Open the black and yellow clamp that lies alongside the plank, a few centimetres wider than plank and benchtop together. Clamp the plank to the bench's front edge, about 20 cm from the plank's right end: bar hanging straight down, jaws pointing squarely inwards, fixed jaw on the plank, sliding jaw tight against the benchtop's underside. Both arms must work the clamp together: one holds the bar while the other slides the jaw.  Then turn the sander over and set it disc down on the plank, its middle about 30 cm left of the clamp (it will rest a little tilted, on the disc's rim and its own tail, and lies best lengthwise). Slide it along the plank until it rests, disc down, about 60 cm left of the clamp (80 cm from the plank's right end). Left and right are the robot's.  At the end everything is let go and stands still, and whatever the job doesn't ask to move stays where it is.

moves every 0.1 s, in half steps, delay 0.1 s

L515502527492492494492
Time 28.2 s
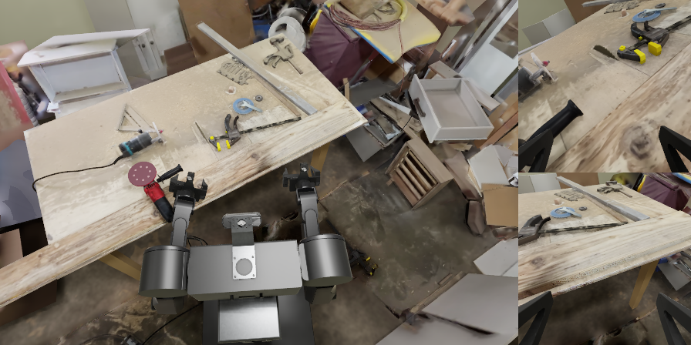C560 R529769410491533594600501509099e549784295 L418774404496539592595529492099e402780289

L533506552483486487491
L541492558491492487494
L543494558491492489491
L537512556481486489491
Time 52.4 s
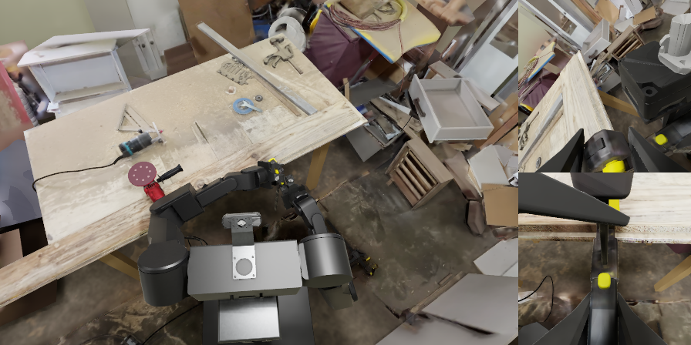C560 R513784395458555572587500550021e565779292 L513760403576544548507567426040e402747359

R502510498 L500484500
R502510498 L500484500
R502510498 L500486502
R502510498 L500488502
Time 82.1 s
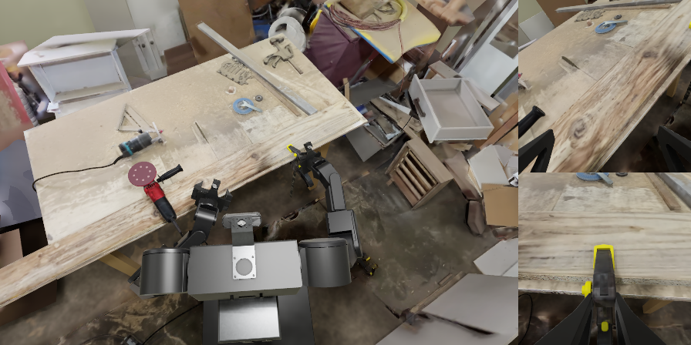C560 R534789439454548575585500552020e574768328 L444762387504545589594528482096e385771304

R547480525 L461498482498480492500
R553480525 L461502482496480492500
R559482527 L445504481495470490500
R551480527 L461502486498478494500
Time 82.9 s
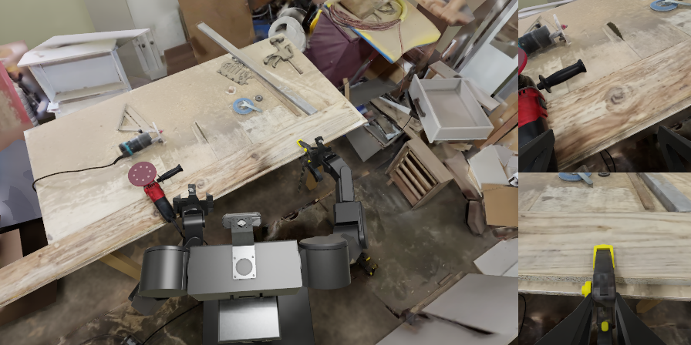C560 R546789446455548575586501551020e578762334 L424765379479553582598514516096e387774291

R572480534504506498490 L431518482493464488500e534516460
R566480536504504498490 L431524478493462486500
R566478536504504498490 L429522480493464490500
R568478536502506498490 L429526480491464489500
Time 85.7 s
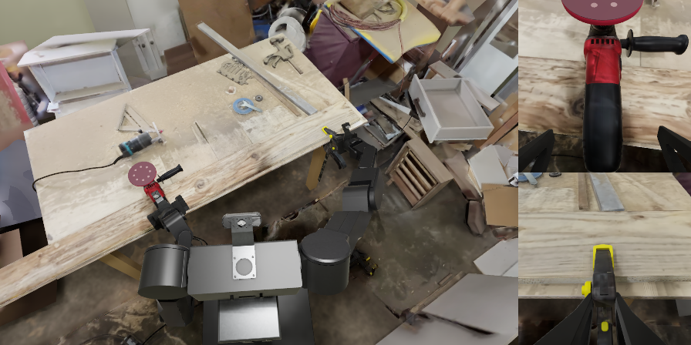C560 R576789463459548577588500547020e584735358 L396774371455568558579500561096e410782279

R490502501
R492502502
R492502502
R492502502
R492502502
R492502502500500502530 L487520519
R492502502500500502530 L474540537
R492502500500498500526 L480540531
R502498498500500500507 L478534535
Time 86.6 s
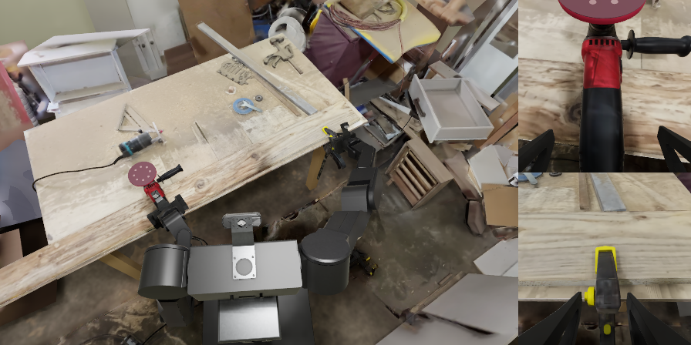C560 R575789464459549577588500547043e583735359 L395777373455567559579499561096e410782278

R510498497 L471528548502502500500
R522482473 L465538548
R531466452 L466538542e494502528
R535480456504498496500 L480522529e503502522
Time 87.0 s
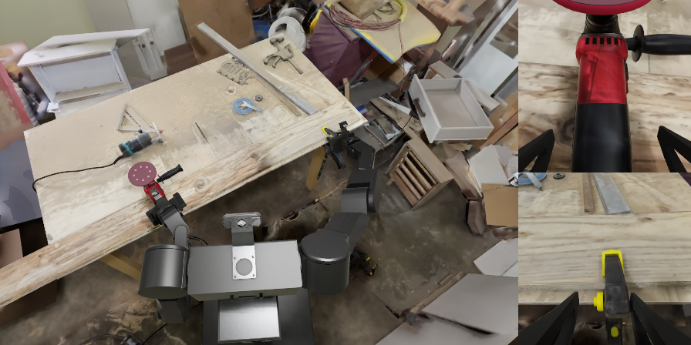C560 R573788463458549576588503547049e584737357 L390784378455567559579500561096e407782281

R540478460504500494500 L491506518498498498464
R528470468 L501496516500500498464
R526472461 L501494516502500498477
R530492470 L501496516
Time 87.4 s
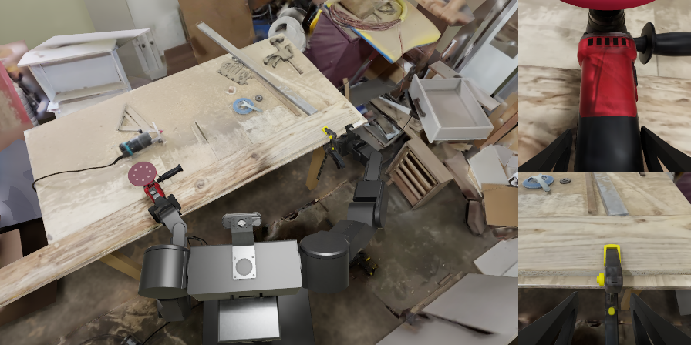C560 R577782455457548577588501548049e589744346 L387787380454568557579502561060e407782282

R524490473 L501496514502502498460
R517486477 L501496512502502498460
R522490473 L502498506502500498460
R525494475 L502498506502500500460
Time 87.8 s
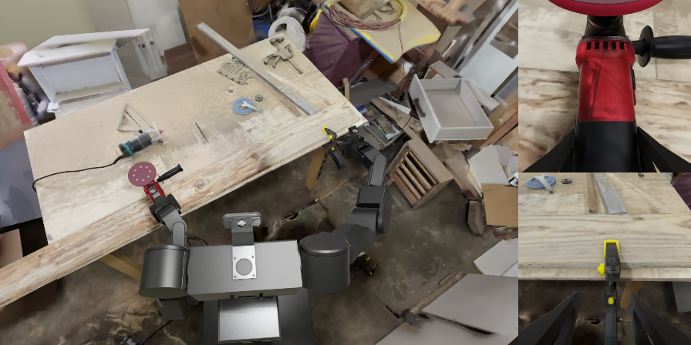C560 R579780452457548577587501548049e591746341 L387786381454568557579501562053e407782283

R521492477 L502498508502502500460
R519492479 L502498506
R519494479 L502498506
R521496479 L502498506
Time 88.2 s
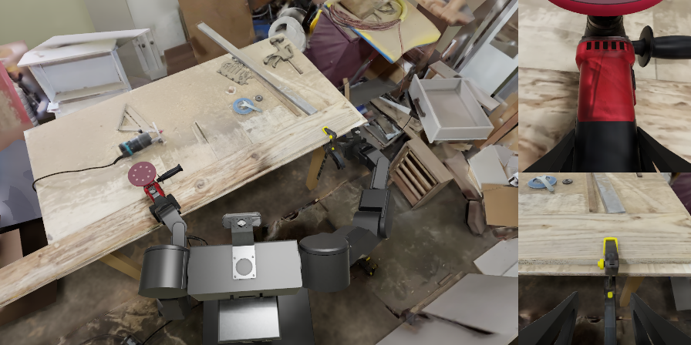C560 R581778449457548577588501548049e593747338 L387787381454568558579501562053e407782283

R519498483 L502498506
R517500487 L502498506
R513500489 L502498506
R513502489 L502498506
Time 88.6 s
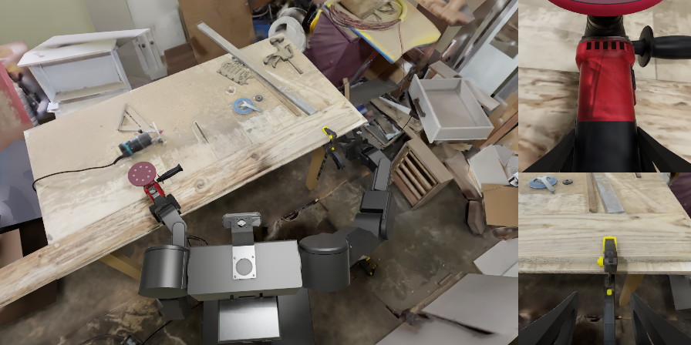C560 R582778448457548577588500548049e594747336 L387787381454568558579501562053e407782283

R515504491 L502498506
R512504493 L502498506
R506502496 L502498506
R502502496 L502498506
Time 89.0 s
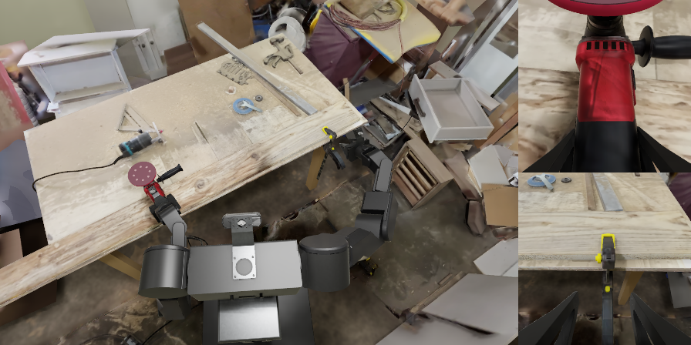C560 R583778447458548577588500548049e594747335 L387787381454568558579501562053e407782283

L502498506
L502498506
L502498506
L502498506
L502498506
L502498506
L502498506
R484492497514498497509 L513476523501506488490
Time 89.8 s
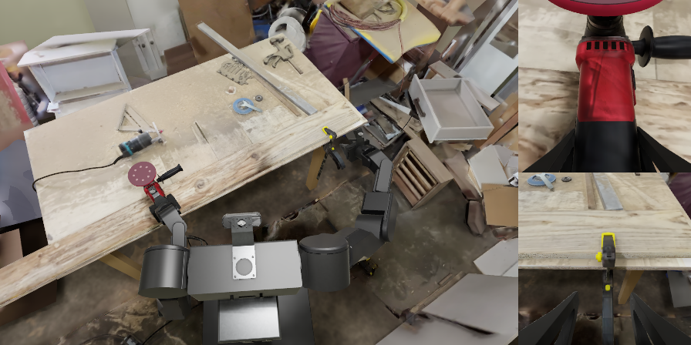C560 R583778446458548577588500548049e594747335 L387787381454568558579501562053e407782284

R468484494528496494509 L524452537501510476490
R469494488518494495505 L524450539507510484490
R461492490518494495509 L532436544513512487490
R454478497530496494509 L536422544513512479490
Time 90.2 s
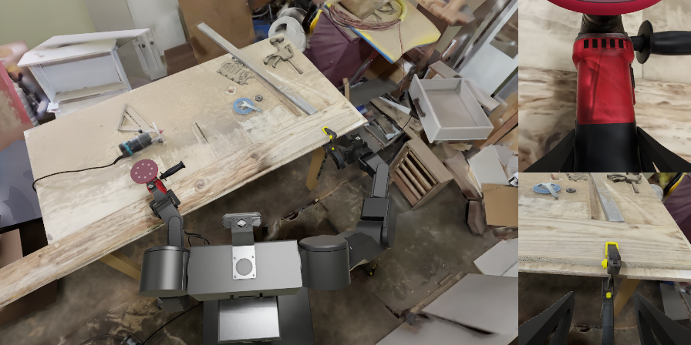C560 R581775445459539583587490548058e595750330 L390785385466576555580493559053e405782290

R441482489535492492513 L549412555518516473490
R433488488532490494509 L553408555521516475490
R428488490534492496513 L553412547520514471490
R428486490534492494509 L558418545520514469490
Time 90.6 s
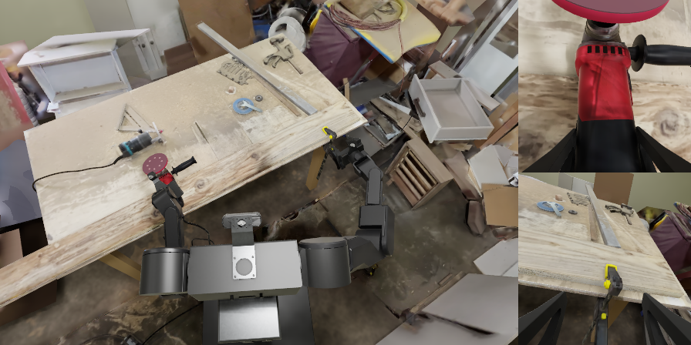C560 R576771444459522588585474546072e594753325 L398780391485581557582478553053e405781298

R423492488532490494511 L558420545520512471490
R420490490532492494507 L560420545518512471490e465478560
R412492489532490496509 L555418547520512469490e443470559
R409494487532490496506 L556416545519520479490
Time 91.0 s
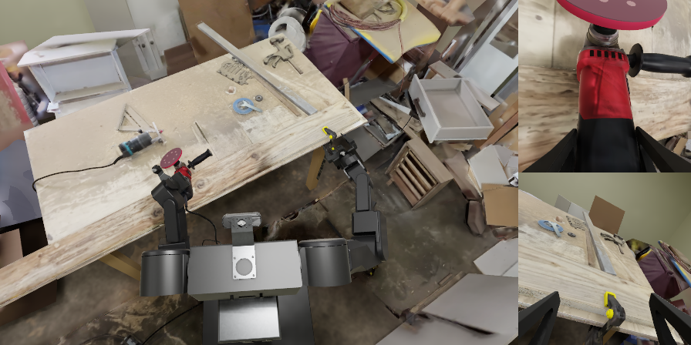C560 R565765442457498590581455538087e590759322 L413774398517579558575451545053e406780308

R408496489530492496507 L547414547520512473490
R405496487532490496505 L549410551522510469490e499482560
R400496488532490496505 L557406551524512469490
R402498489528492496500 L555408547524512471490
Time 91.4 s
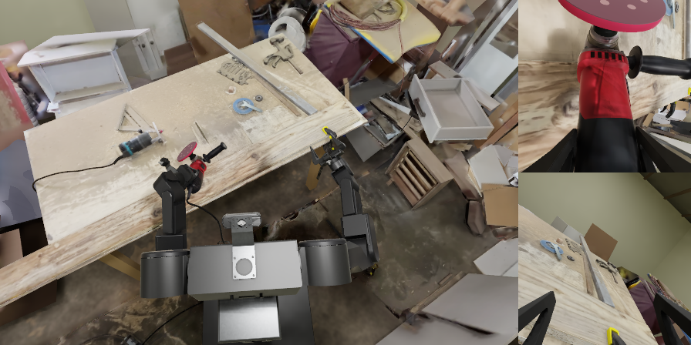C560 R553762440453481586577443529094e585764322 L422770404537574556567437539053e402777315

R430502492516494499500 L536420534521506479490e498486540
R428502492516492499500 L534422534521506481490e490482537
R424496492526494495500 L536418534521512481490
R426504496518494499500 L528418536521506481490
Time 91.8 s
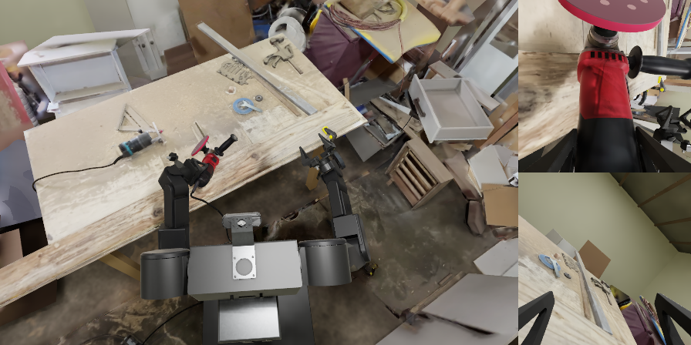C560 R540759437449466579572433518096e578768323 L433766409556563553555423534053e404776321

R420506500516494501500 L538410538523506477490
R424498500524496495500 L548408537524510471490e504484542
R428498504518494497500 L542412534523510475490e490480539
R420494506518494499500 L536416530523510485490
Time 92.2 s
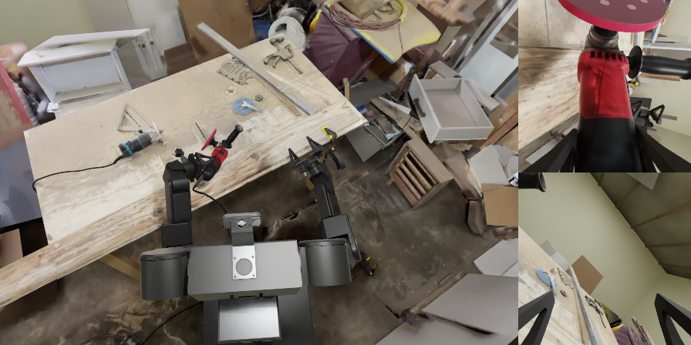C560 R527759435445456571570429510096e571771325 L442762414569550552540413530053e408776324

R420488504526496495500 L540416534521510475490
R422492506520494499500 L536416534519508475490e510484539
R418494505518494499500 L548406533522510473490e510482543
R418490503524494495500 L548402531525514477490
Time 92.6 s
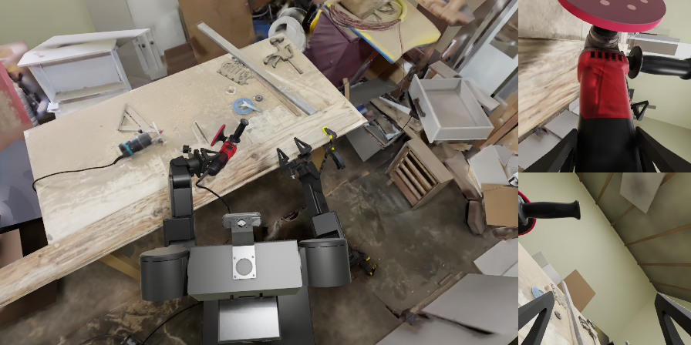C560 R515758434442447562567426499096e563773329 L449760419579538548527408529053e410775328

R422492506520494497500 L540408530523510477490
R417490507520494497500 L548406531522510471490
R422492504522494495500 L546402529524512469490e522484539
R424492506518494497500 L542400530524510471490e514480541
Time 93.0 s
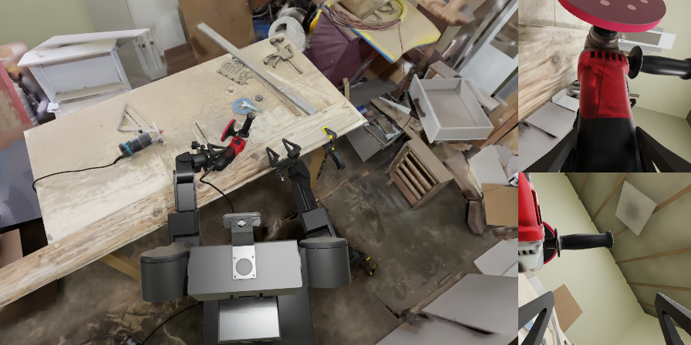C560 R503756432439439550564424487096e555774334 L457757423587524544514404526053e414774332

R446494507508496498500 L525408519525506487490
R454494507508496498500 L521414517523504487490
R456494504512496497500 L527412514523508485490
R448492507510496499500 L529404514525508481490e508482533
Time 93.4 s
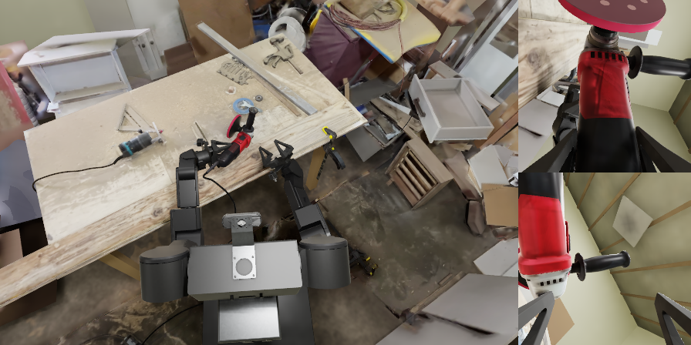C560 R497756432437436544563424481096e549773338 L462756426589517542506404526053e415773334

R450490505508496500500 L525398513527508483490e500480534
R458492504506496498500 L515400511527506491490
R462492504506496498500 L511408511525504491490
R464488504506496498500 L514410509525504489490
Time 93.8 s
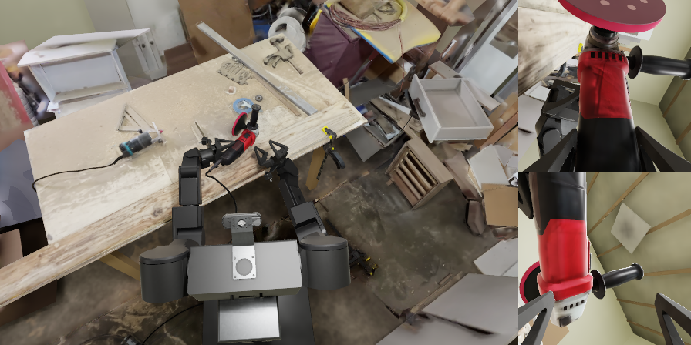C560 R492756432436435540562425477096e545772341 L465755428591510540500403525053e416772336

R462488506506496500500 L518404509525506487490
R462488504508496500500 L520400509525506485490e502482530
R466490506 L516396509527504487490e496482530
R472490506 L510402505528506496490
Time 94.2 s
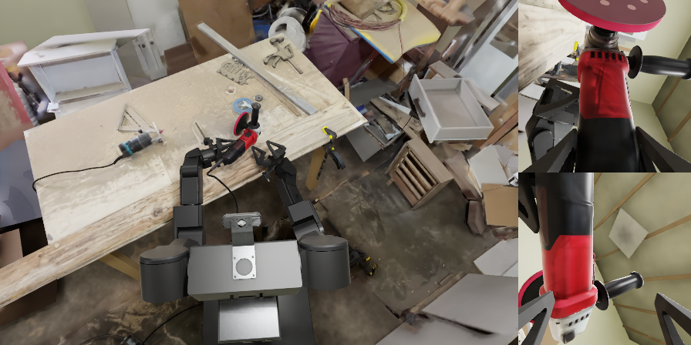C560 R489755431435434537562425475096e543772343 L467755429592506539495404526053e416772336

R476490505 L504408504526504495490
R478490505 L502408504524502493490
R478490505 L502406504524502493490
R478490505 L504404502526504493490
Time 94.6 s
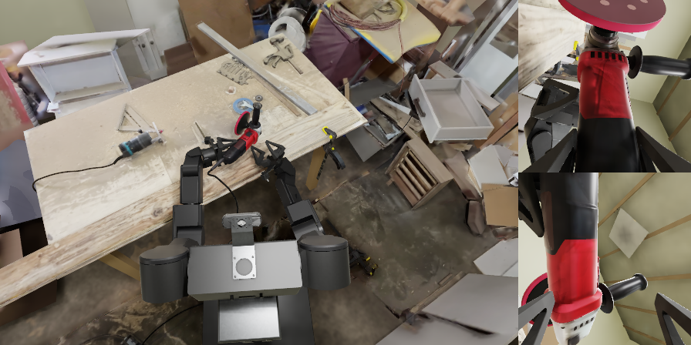C560 R488756432435434537562425475096e543772343 L468754429592506538495403526053e416771337

R482490503 L502414502524502495490
R492496502 L500440500516500497490
L500478498
L502508498
